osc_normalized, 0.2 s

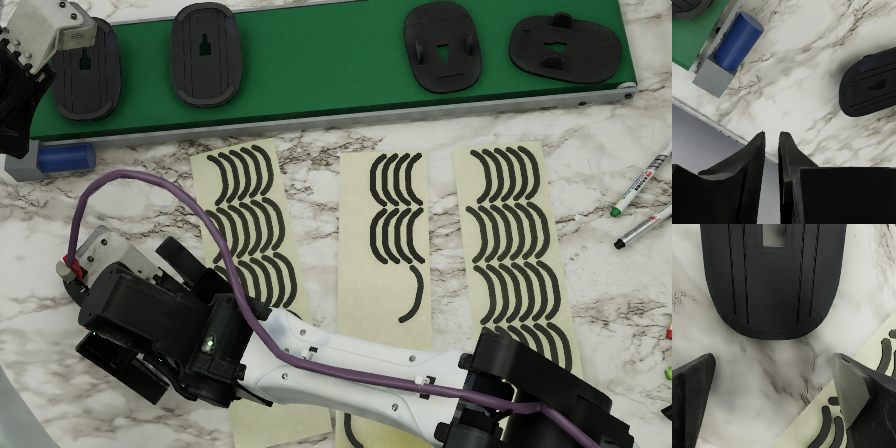R 222 266 24, 40 56 -73, 82 -57 1, 87. L 383 407 160, 16 -18 -97, -71 -70 1, 12. Camera 4 0 852, 38 10 -92, 4 -99 -9

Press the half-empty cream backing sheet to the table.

[0.000, 0.000, 0.000, -0.008, -0.004, 0.012, -1.00, 0.000, 0.000, 0.000, 0.000, 0.000, 0.000, 0.71]
